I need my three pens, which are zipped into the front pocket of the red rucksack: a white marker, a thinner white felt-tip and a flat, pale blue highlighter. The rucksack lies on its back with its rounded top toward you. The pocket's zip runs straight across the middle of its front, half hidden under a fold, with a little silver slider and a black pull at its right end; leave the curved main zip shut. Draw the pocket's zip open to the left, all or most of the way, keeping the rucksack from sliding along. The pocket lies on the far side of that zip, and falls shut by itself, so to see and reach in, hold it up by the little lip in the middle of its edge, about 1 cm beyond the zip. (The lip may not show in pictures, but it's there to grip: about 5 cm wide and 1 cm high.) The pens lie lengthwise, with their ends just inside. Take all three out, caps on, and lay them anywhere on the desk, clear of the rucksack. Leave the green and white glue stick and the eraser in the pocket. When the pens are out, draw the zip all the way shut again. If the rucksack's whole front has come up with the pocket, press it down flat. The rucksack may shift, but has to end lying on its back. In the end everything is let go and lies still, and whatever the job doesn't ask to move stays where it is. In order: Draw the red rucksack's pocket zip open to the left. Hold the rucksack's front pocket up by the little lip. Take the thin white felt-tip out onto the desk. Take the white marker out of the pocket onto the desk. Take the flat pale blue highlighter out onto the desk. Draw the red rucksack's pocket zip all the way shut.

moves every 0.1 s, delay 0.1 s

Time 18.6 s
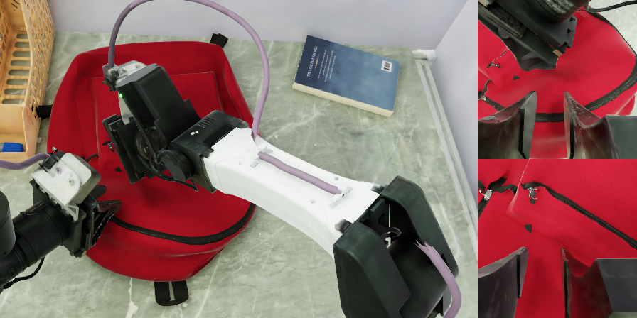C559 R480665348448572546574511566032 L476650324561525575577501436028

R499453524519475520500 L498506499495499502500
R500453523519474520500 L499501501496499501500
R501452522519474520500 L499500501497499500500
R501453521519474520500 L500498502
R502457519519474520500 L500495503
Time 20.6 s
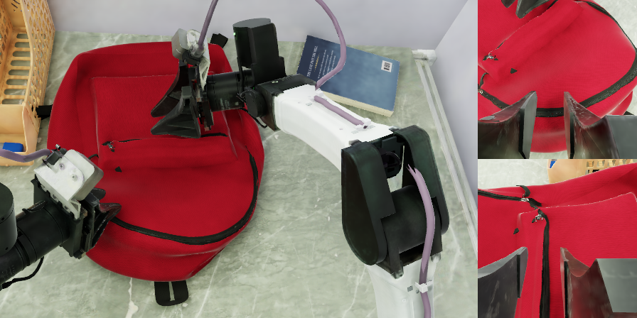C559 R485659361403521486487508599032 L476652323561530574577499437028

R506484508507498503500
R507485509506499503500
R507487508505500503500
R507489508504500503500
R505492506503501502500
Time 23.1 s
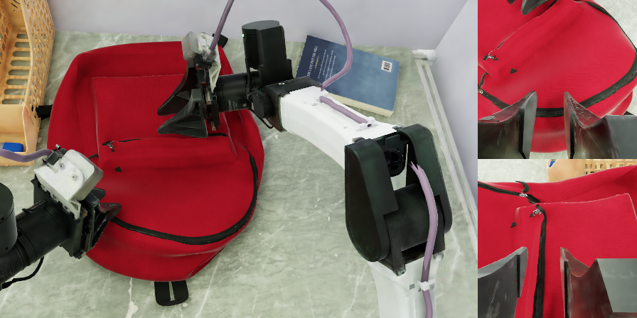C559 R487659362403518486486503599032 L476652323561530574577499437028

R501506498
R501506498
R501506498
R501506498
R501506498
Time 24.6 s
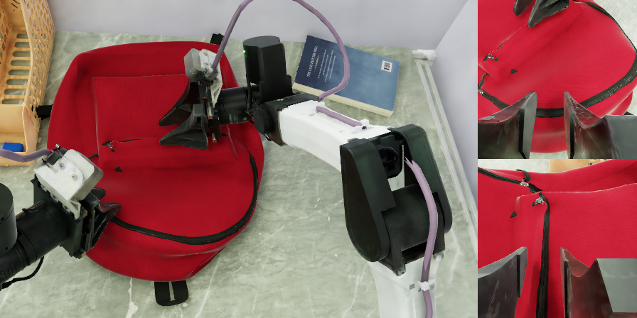C559 R488665360403517486486500599032 L476652323561530574577499437028

R500522499497501498500
R501525499497501498500
R501526499496501498500
R501528500496501498500
R501529500496501498500
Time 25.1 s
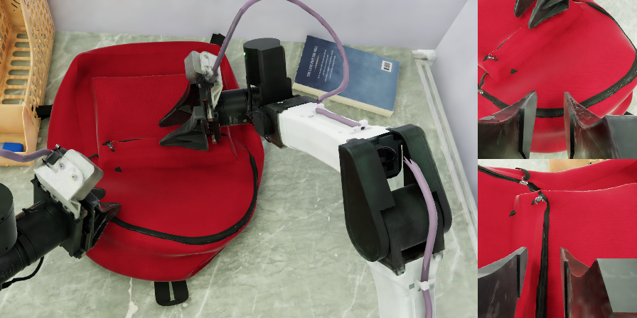C559 R488666360402517486486499599032 L476652323561530574577499437028

R501529500496501498500
R501529499496501498500
R501529499497501498500
R501528499497501498500
R501526499496501498500
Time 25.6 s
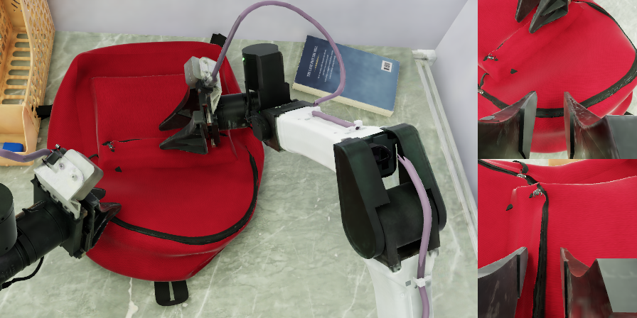C559 R488668360402517486486498599032 L476652323561530574577499437028

R502526499495501498500
R502526498495501497500
R502526498495501497500
R502525497494501497500
R502526497494502497500
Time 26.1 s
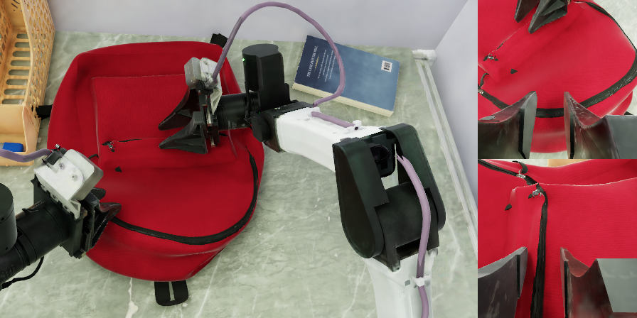C559 R488668361402516486485497599032 L476652323561530574577499437028

R500500500500500500500
R500500500
R501499500
R502499500
R502498501
R502498500
R501499500499501499467
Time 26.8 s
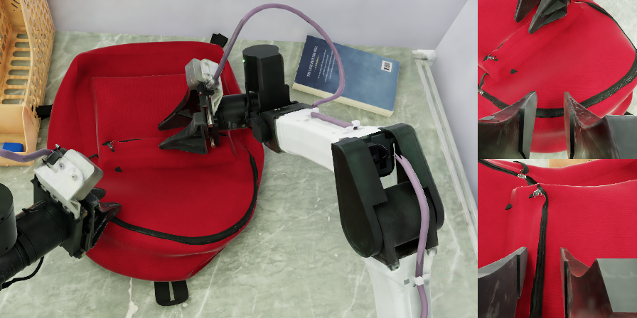C559 R488669361402515485484496599032 L476652323561530574577499437028

R501499500499501499467
R501500499498501499478 L505502508499492501500
R501501498497501499500 L509503517497485502500
R501500498496500499500 L514504525496478502500
R501500498495500499500 L513503531496473502500
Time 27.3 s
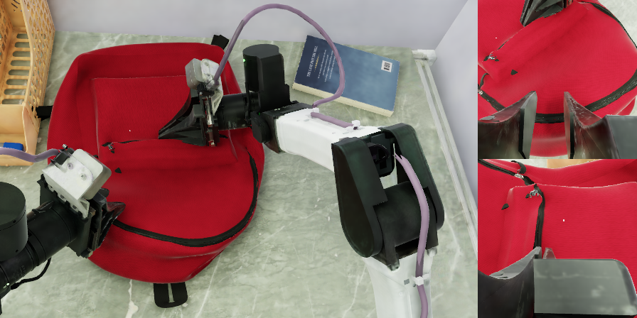C559 R488668361402515486485494599004 L480653326555532577581500442028

R501492500489501498496 L509503533496469502500
R500484501483500498496 L506503533497468502500
R499477503477500497496 L504505532496467502500
R499473505474500497496 L501509529495467503500
R500474506474500497497 L499514526495469503500
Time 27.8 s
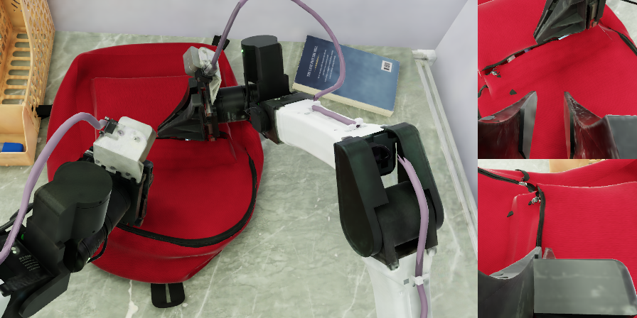C559 R487664362403516483485510598004 L486652338528534590595500470028

R501474507475500497497 L497517523496473503500
R502481504481500498497 L493517515496480503500
R502483504483501498497 L492517512497484503500
R502484504485501499497 L493515510498487503500
R502482505485501499497 L496514511499488503500
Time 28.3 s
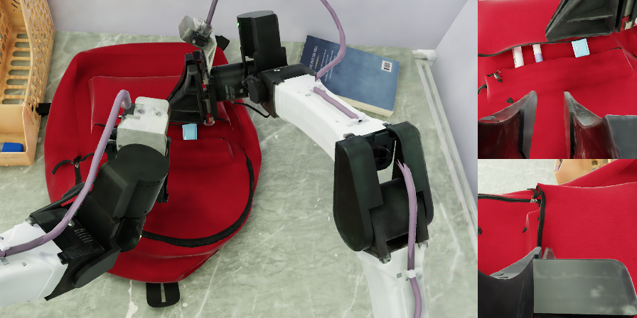C559 R486657364403515480486531594004 L487655345507536593600500492028

R503485504488500499497 L497513507499491503500
R503487502491500500496 L498512506499492503500
R504489501494500500496 L498509506499493502500
R504491501495500501496 L500509508500493501500
R504490501496500501496 L499511507500493502500
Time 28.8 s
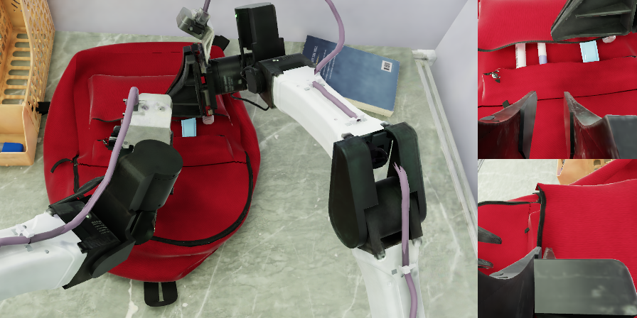C559 R486656364403515479486537592004 L486657348500535593600500500028

R504490501496500501496 L499512507500492502500
R504491501497500501496 L499509506500494502500
R503492501 L500505504500495501500
R503494501 L500503502500497501500
R502496501 L500503501500497501500
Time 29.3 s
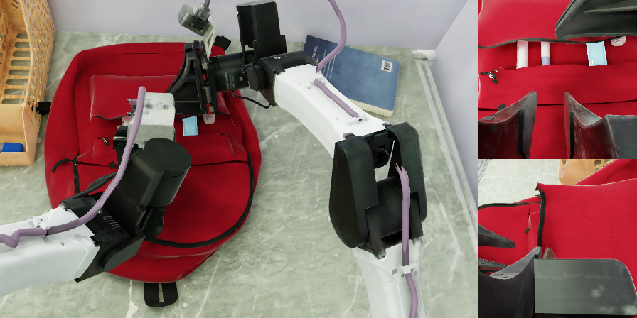C559 R486654365403515479487541590004 L486659350495536593600502504028

R501497500 L500504501
L500504501
L500504500
L499504499
L499503499
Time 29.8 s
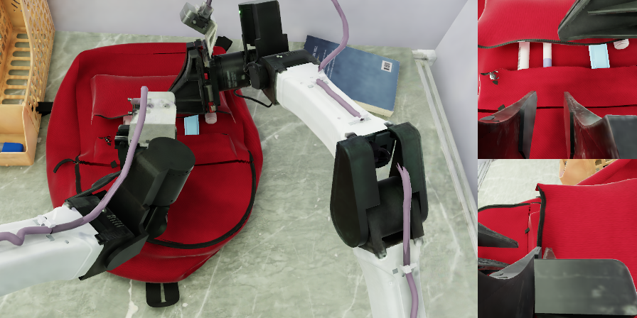C559 R487654365403515479487542590004 L486660351493535593600502507028

L499502499
L499502499
L499503499
L499503499
L499502499
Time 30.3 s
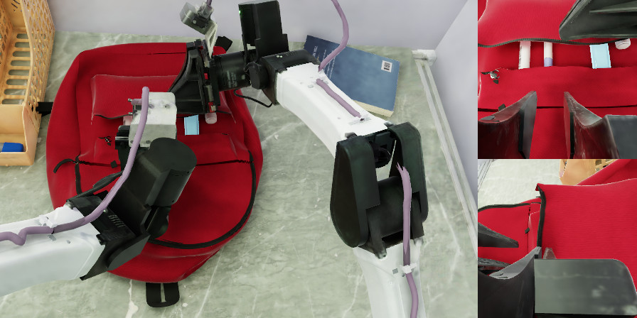C559 R487654365403515479487542590004 L486660351493535593600502507028

hold
hold
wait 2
L499504506501499500500
L498507512501498500500
L497509516502497499500
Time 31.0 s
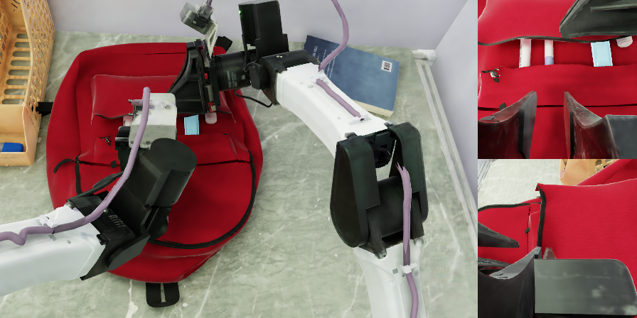C559 R487654365403514479487542590004 L486662350492536593600504507028

L498503515503498498500
L497497516504498497500
L498493516505498497500
L500495516505498497500
L499497515504498498500
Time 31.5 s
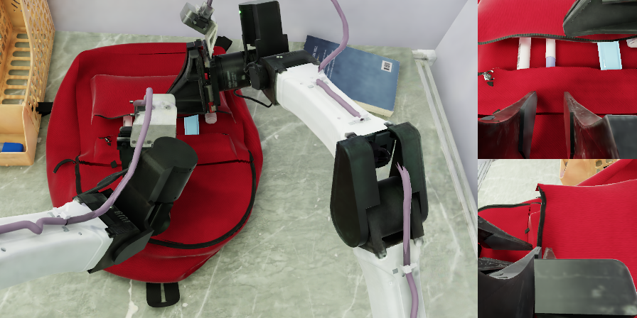C559 R487654365403514479486541590004 L485665354490536593599503510028

L498498515504498499500
L497497515504498499500
L497494514504498498500
L497494511504499499500
L498492508504499499500
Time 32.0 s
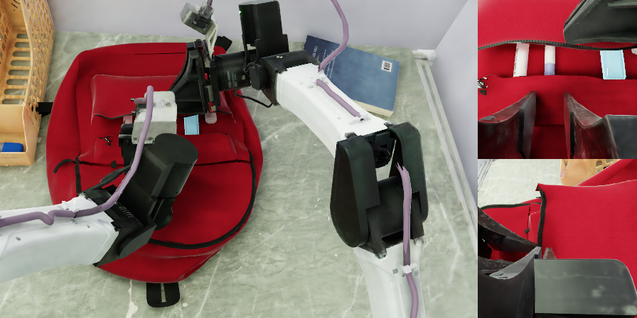C559 R487654365403514479486541590004 L485667356489535593599503511028

L499492507504500499500
L499493507503499499500
L498494506
L498495505
L498496504
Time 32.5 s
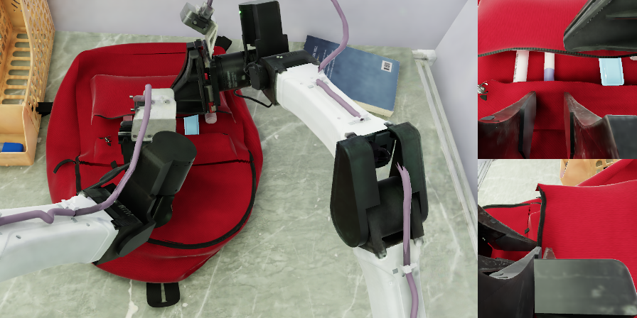C559 R487654365403514479486541590004 L485666358489533594599502511028

L499497502
hold
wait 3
L500503502
L500505504
L500506504
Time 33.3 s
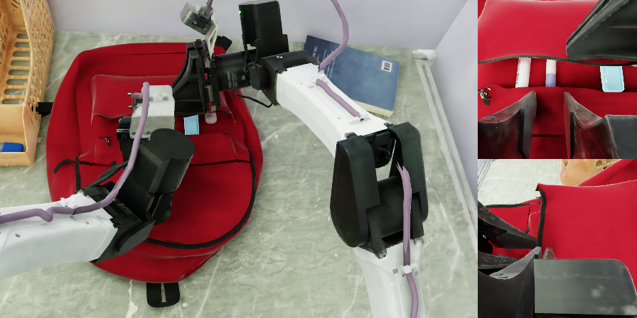C559 R487654365403514479486541590004 L484665359488532594599502512028

L500507505
L500506506
L501505506
L501504507
L502504507
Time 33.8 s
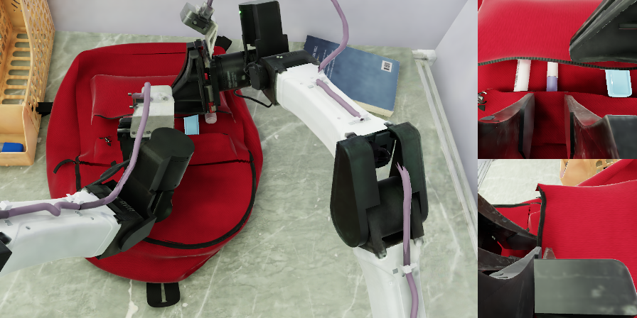C559 R487654365403514479486541590004 L483668361486532594599502514028

L503503507
L504503507
L504503508500503499500
L504503507499503499500
L504504507499503499500
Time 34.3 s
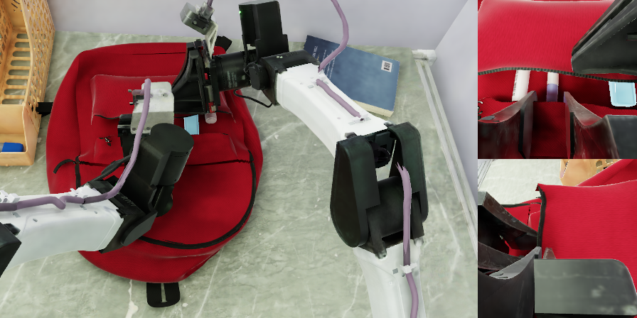C559 R487654365403514479486541590004 L483669364486532594599502514028

L504506506499503499500
L504509504499503499500
L504511501499503500500
L504510500499503499500
L504511499499503500500
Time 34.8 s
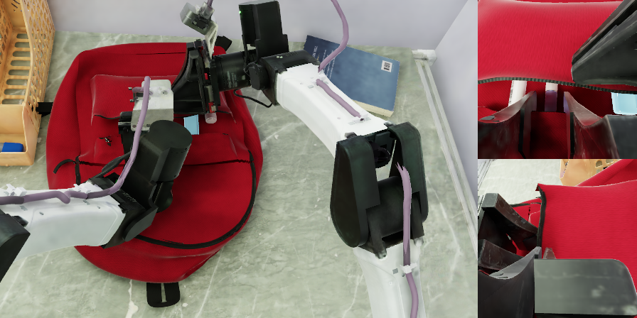C559 R487654365403514479486541590004 L483670366486531594599502514028

L503514498499503500500
L503515498498503500500
L500500500500500500500
L500500500500500500500
hold
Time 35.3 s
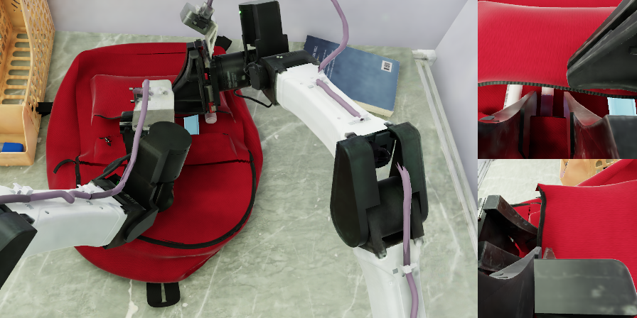C559 R487654365403514479486541590004 L484670367486529595599500514028

hold
L500499499
L500498499
L500498499
L500498499
L500498499
L500498499
L500498499
L500498499
hold
L500498499
L500498499
L500498499
